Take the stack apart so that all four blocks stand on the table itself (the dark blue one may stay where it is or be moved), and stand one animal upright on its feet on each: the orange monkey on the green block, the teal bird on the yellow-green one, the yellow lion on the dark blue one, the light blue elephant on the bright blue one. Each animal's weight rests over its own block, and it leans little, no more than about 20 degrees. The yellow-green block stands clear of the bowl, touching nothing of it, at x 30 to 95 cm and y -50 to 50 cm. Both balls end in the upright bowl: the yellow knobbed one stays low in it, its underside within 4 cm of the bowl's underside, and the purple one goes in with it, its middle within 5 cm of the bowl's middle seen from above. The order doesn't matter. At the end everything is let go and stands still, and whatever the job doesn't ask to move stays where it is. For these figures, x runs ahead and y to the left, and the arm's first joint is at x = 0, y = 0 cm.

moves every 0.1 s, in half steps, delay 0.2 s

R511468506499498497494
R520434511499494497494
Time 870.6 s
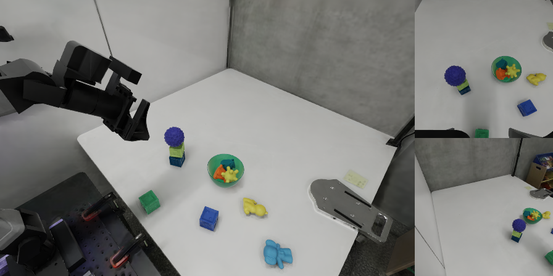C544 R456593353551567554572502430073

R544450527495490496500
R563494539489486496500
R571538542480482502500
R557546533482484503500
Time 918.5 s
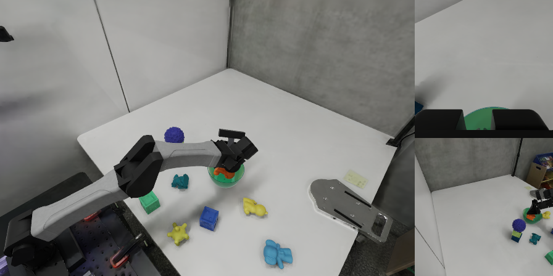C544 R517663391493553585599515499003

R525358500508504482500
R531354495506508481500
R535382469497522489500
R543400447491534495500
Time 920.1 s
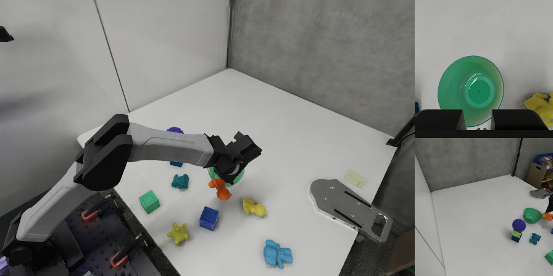C544 R519652359525578557571526434003

R542470428491560495500
R542470428492560493500
R542476428490560492500
R541482427489560494500
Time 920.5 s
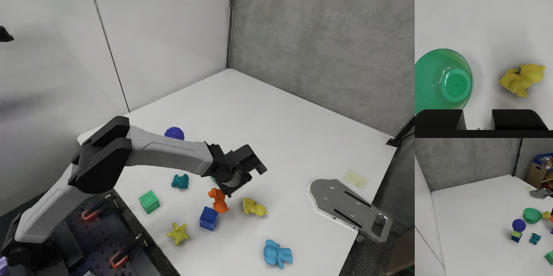C544 R520657348534584542549523416003

R541492427489560494500
R541502425489562494500
R541506425490562492500
R541508425490562492500
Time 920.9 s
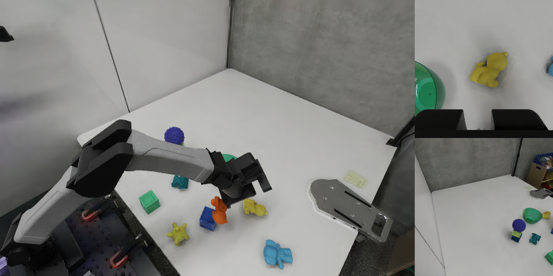C544 R523660338541587526523517404003

R543510426490562491500
R546514424491562489500
R546516424489562488500
R544514422490562486500
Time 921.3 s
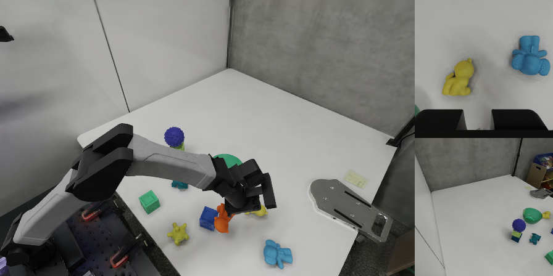C544 R528661328547588508495511401003

R546508423490560484500
R551498422490560480500
R555492421491560476500
R553492421490560474500
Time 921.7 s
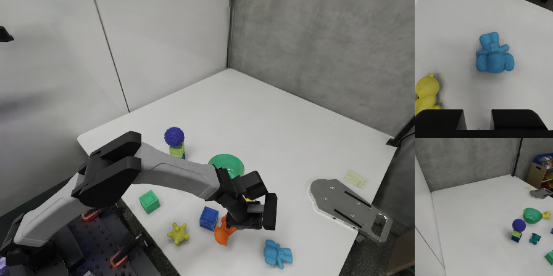C544 R529667318547587488468505405003

R551492420490560472500
R547492419490560472500
R545492420490558472500
R546490424490552472500
